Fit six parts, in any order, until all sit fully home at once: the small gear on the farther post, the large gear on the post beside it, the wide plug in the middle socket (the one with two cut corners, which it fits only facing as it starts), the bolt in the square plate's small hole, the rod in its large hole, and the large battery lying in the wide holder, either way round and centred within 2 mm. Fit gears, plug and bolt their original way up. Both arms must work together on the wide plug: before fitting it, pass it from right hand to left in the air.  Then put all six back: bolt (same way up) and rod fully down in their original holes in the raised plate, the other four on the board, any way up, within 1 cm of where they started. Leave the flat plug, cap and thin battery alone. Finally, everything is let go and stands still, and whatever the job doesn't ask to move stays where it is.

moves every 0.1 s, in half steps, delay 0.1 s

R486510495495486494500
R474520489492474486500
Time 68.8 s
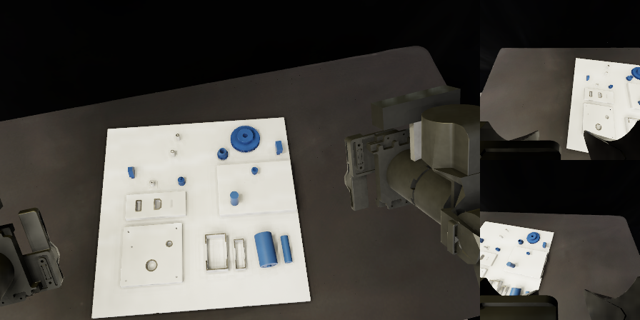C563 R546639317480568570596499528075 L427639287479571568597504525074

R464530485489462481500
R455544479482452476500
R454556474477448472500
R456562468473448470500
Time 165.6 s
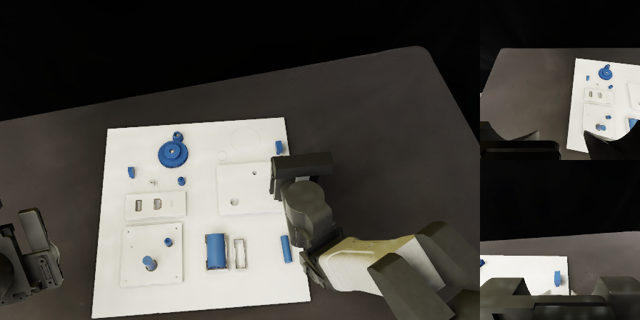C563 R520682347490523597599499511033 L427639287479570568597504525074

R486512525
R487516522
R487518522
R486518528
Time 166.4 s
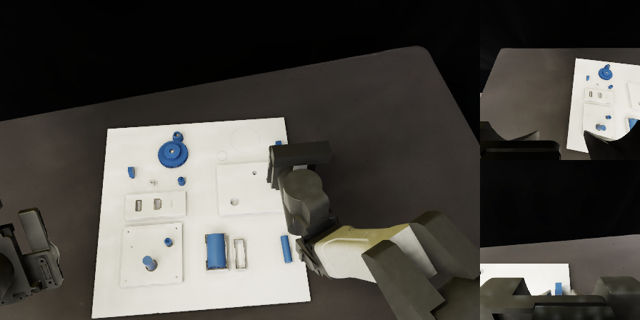C563 R519681352489521597599500511033 L427639287479570568597504525074

R491522512
R490522510
R490522510
R493516508
R496508505
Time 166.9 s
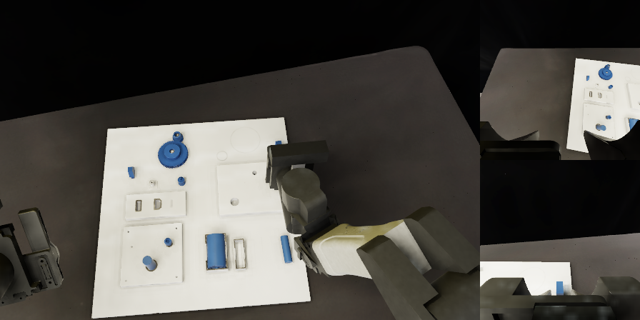C563 R518684353488523597599500512033 L427639287479570568597504525074

R498498504
R498494504
R498496501
hold
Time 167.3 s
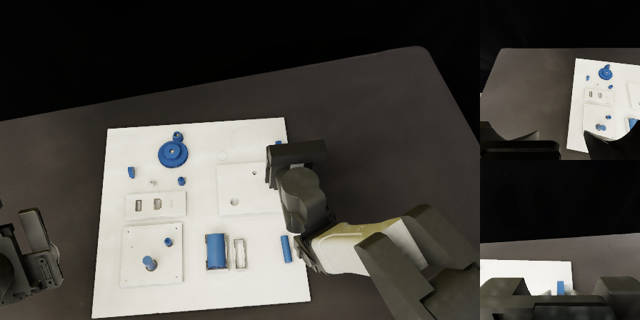C563 R517684354488522597599499513033 L427639287479570568597504525074

hold
hold
hold
R500502500499502498467
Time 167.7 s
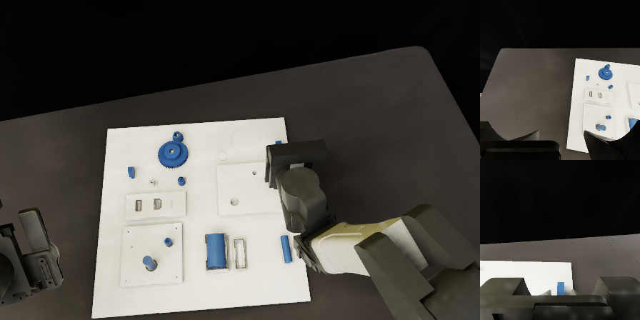C563 R517684354488522597599500513033 L427639287479570568597504525074

R500502500499502498467
R500502500499502498481
R502502499499502498491
R502504499499500498492
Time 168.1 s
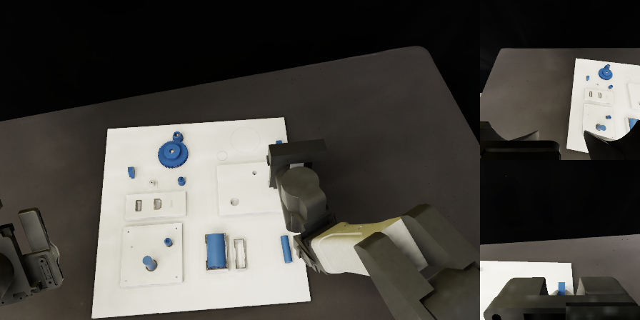C563 R517684354488521597599499513009 L427639287479570568597504525074

R503504500499502498491
R503504500
hold
R504502499
R504502499
R504502499
R503502498
R503502498
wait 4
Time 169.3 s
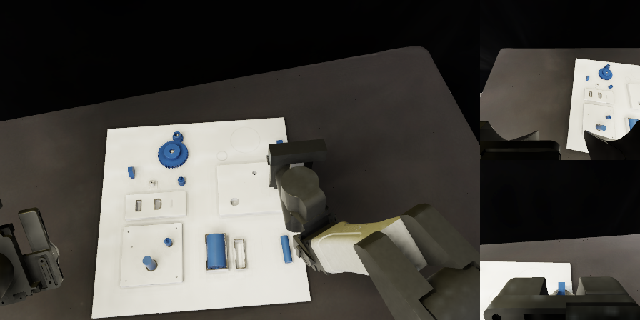C563 R518684354489522597599499512009 L427639287479570568597504525074

R502486499
R499468498
R499452498 L515504514494502499500
R502436499 L531510529489504498500
R498422501 L547516547482506496500
R496414505505498504492 L558518554476506495500
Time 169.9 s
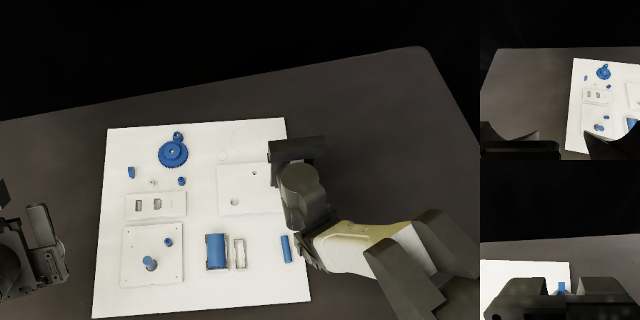C563 R518680353489525596599497512009 L431640292483573567598504521074

R496428505506498505492 L542516536478502497500
R492434499505498504492 L536516528479500498460
R487440492 L535516524477498499460
R472444479 L538518531476500498474
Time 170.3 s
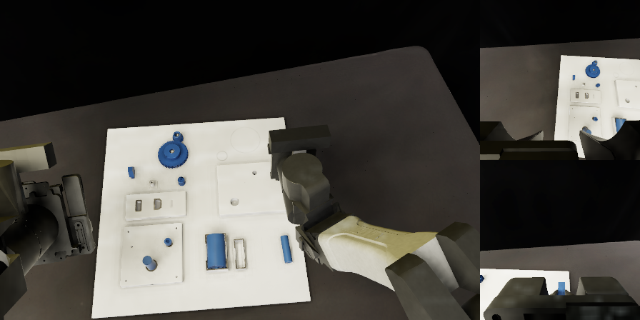C563 R518674354489524596599498512009 L438642299487578561599504516049

R452442468506500505492 L545520534476502498495
R431450454506500505492 L534522522477500499510
R425458449506502508492 L526518511480498500500
R436460450506504508492 L516514505483496500500
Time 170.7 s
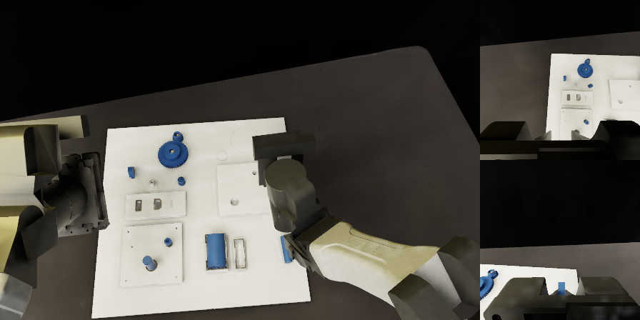C563 R510672348488525596599495514009 L445644306491583555599503512032

R440460452506506511492 L515510506483496500500
R440458452507508512492 L516512508484498502500
R434456452507508512492 L519514509484498502500
R451458464507508512492 L513514500487498502500
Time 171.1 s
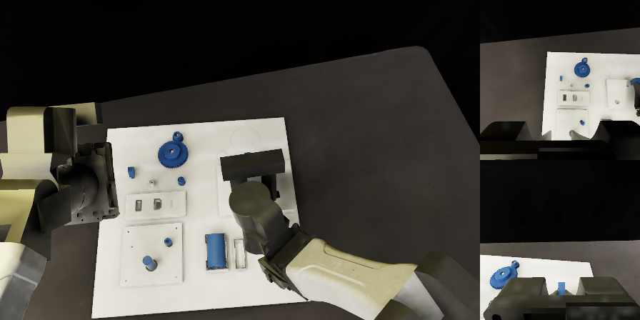C563 R500672340488525596599494514009 L448644309492586551599503511032

R453464463506508511492 L510514500487498502500
R451474461506508511492 L510512503487498502500
R439478451503508510492 L513512508486500501500
R447482459503504510492 L511512504488498501500
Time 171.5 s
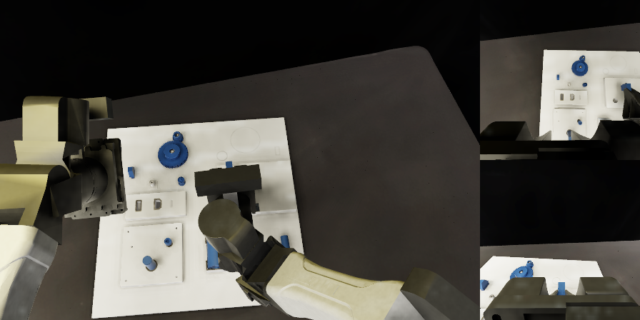C563 R491668333489523597599495512009 L450645310492587548599503510032

R449494461500506507492 L511516502488500501500
R453504460498508504492 L512516499486500501500
R440508452498508504492 L515514506486500501500
R451504457 L512514503487500500500
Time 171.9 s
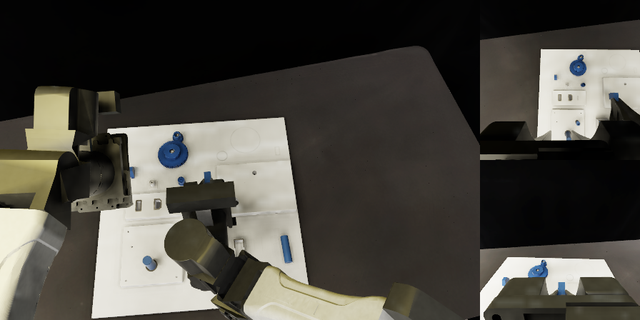C563 R480666326490521597599497511009 L452646313493589545600503509032

R449504455499504506492 L512516499487500500500
R451504457498506504492 L512516496487500500500
R437502452498506504492 L517514503487500500500
R451504457 L516514501487500500500
